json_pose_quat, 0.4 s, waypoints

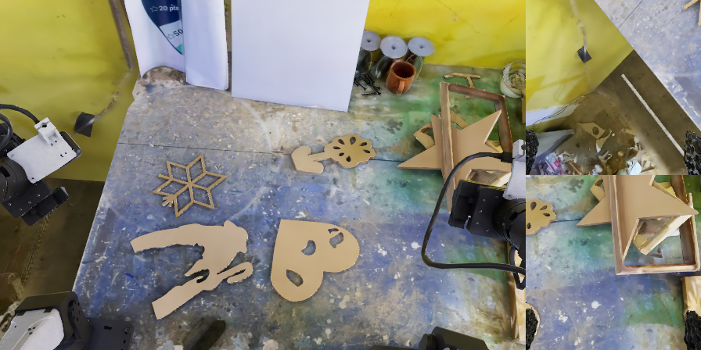R 224 -346 243, 63 -7 -77, -12 -99 -1, 93. L 220 353 240, 60 10 -79, -56 -65 -51, 93. Camera -79 -32 834, 47 4 -88, 9 -100 0
{"right": {"position": [0.224, -0.346, 0.243], "rotation": [0.017, 0.940, -0.058, 0.335], "gripper": 0.093}, "left": {"position": [0.220, 0.353, 0.240], "rotation": [0.178, -0.867, 0.379, -0.270], "gripper": 0.093}}

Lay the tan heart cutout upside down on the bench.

{"right": {"rotation": [0.016, 0.940, -0.058, 0.335], "gripper": 0.094}, "left": {"position": [0.222, 0.353, 0.243], "rotation": [0.179, -0.862, 0.380, -0.283], "gripper": 0.094}}
